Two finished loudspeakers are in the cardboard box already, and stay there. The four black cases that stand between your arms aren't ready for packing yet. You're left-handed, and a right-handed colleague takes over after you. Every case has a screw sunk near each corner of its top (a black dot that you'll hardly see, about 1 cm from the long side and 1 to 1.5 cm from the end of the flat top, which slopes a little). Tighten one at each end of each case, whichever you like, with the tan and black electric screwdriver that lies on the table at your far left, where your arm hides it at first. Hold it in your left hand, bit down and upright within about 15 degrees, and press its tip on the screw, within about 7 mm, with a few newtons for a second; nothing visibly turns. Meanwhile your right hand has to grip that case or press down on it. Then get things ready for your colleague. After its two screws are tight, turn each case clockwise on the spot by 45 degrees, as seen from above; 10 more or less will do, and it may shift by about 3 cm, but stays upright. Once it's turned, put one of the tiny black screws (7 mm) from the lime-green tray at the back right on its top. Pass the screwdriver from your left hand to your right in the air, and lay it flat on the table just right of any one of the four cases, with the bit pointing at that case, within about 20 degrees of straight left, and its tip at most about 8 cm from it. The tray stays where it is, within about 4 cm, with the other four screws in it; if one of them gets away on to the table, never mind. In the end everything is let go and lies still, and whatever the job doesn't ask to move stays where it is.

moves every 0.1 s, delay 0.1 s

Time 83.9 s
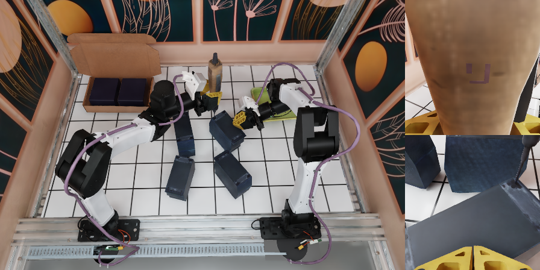C560 R528703380413547484483502599000 L514665391590501544544495411036

hold
hold
hold
hold
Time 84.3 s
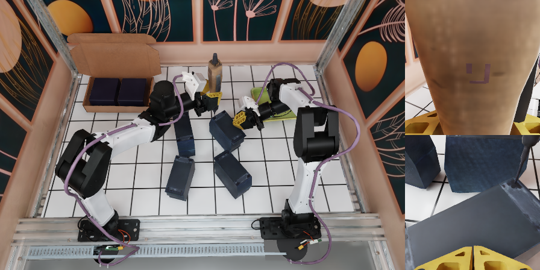C560 R528703380413547484483502599000 L514665391590501544544495410036

L501499500
L503497500
L504498500
L505499499
L504499500
L504499500
L503499501
L503499501
L503499501
L503499501
L503498501
L503498500
L503499500
L503498500
L503499500
L502498500
hold
L499498501
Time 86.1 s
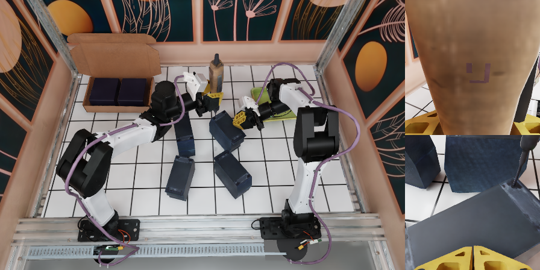C560 R528703380413547484483502599000 L515665390590501544544495410036

L499498502
L499499501
L499499501
L498498501
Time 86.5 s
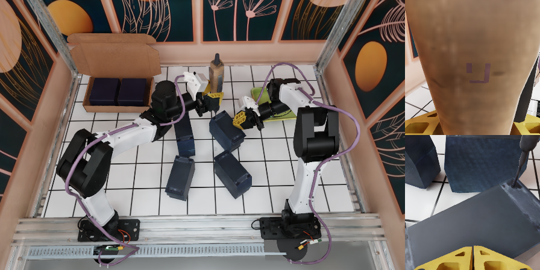C560 R528703380413547484483502599000 L516666391590501544544495410036

L498498501
R502509499500500497500 L500500501
R505518498499499493500 L501500500
R506521498499499492500 L501514500497500503490
R507524497498499491500 L500527501493500506490
R508525497498499491500 L500537501490500508490
R508525497498499491500 L500547500487500510490
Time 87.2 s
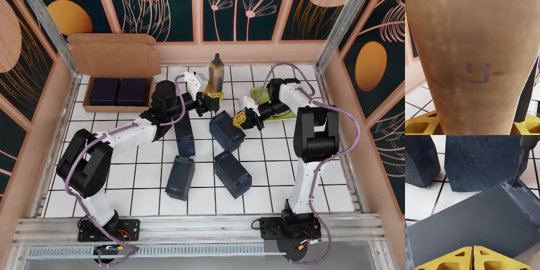C560 R529703380413547484483502599000 L516666391590501544544495410036

R508527497498499490500 L500549500486500510490
R509528497498499490500 L500551499486500510490
R509529496498498489500 L499553499485500511490
R509531496498498489500 L499556499484500511490
R510532496498498488500 L499559499484500512490
R510533496498498488500 L499561498483500512490
R510532496498498488500 L499558499484500512490
R509530496498498489500 L499555499484500511490
R509529496498498489500 L499553499485500510490
R509528497498499490500 L499550499486500510490
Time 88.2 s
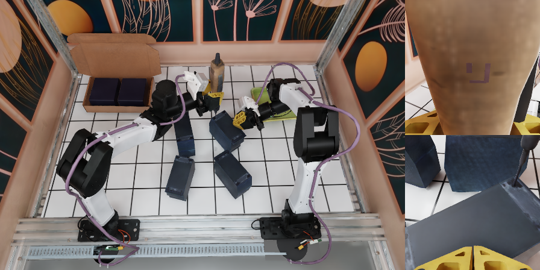C560 R529703380413547484483502599000 L516666391590502544544495410036

R508527497498499490500 L499548499487500509490
R508525497498499491500 L499545499488500509490
R505519498499499493500 L499530500492500506490
R503513499499500496500 L500514500497500503490
R501502499500500498500 L500503500499500501490
R499491500500500500500 L499492500501500500490
R499484500 L498485500
R498478499 L497479499
R488476496 L488474499
R479475493 L479472498502500498490
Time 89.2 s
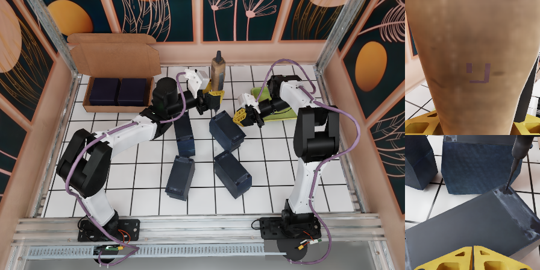C560 R528700382413548486483500599000 L516664392590503544544494410036

R461477492 L461475496503500497490
R444481492 L445474494504500495490
R430487496500500501500 L430477490504501494490
R424493499 L424484486504502494490
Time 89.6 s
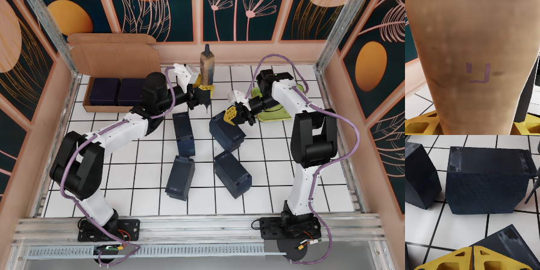C560 R517694379414548482481502598000 L505662395588504548548492413036

R428501502 L431490484504504494490
R433504505500504501500 L439494481504506495490
R447507508501505501500 L457496479504507495490
R458510510501505501500 L469497477505508496490
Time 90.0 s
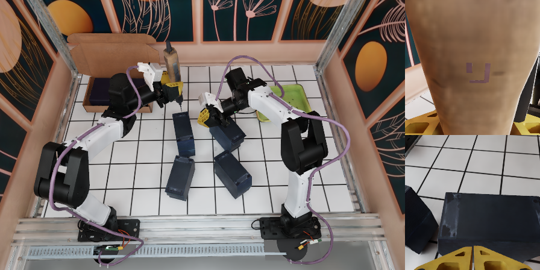C560 R495693376415548479478503598000 L481662398585500552552489415036

R473514512501505500500 L484496477505508497490
R484518511500504500500 L494496478505507498490
R490518509 L500495479505506499490
R493516506 L499496482504504499490
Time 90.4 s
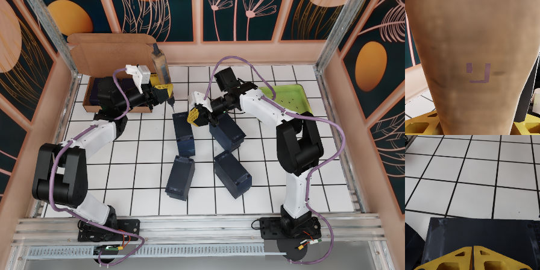C560 R488692377414548483481501598000 L475662396587497549548488413036

R494516504 L498497484503503500490
R494516503 L498498485502503500490
R494516503 L498498486
R494516503 L498498486
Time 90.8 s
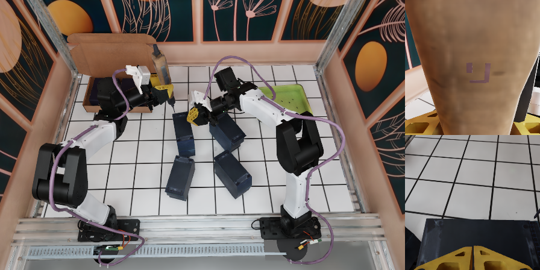C560 R487693378414547483482501598000 L475662395588496547547489412036

R494514502 L498498489
R495508502 L498498493
R497501502 L498499497
R499498502
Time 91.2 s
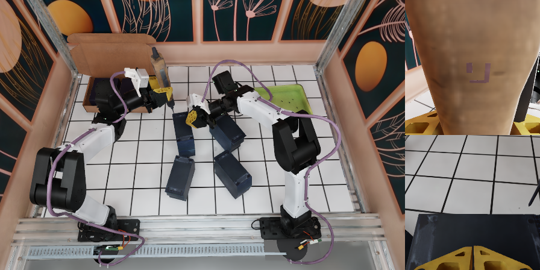C560 R486697378414548483482503598000 L475661392589495545545491411036

L499503501
L500502501
L500502501
hold
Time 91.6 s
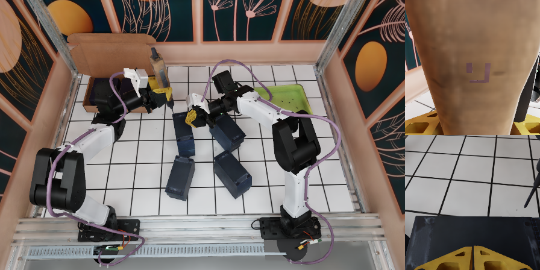C560 R486697379414548484482501598000 L475661392589495545545492411036

hold
R501502500 L502503502500499501490
R501505500500499500500 L503504503500499502490
R501511500 L505507505500500504490
R501516500499498500500 L507511507501500506490
R501516500 L507515508500499506490
R501513501 L508516509500499506490
R501506500 L507515509500499504490
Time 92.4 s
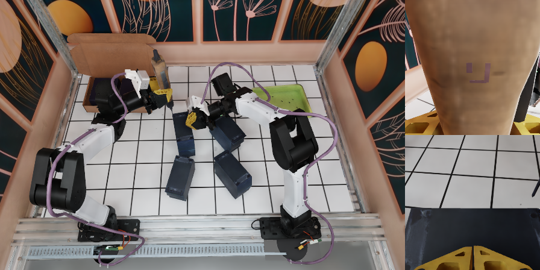C560 R486701379414549482482504598000 L475662392589497545545495411036

R501502501502498502500 L506515510499499503490
R501500501502498502500 L505515510498499503490
R501500501502498501500 L504515510497499502490
L504514510497499502490
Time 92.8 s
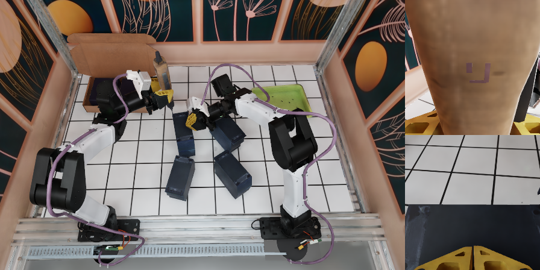C560 R486702379415549482482504598000 L476663391589498545545498411036

L504514510497499502490
L504514510497499502490
R500498500 L505514510497499502490
R500498499 L504511509497499501490
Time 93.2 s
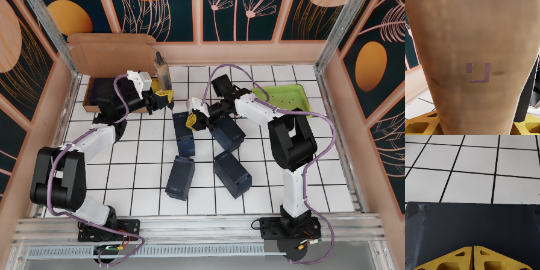C560 R486702379415549482481502598000 L476664392589498545545497411036

R500498499 L503504505
R500498499 L501497502
R500498499 L501495501
R500498499 L501495501
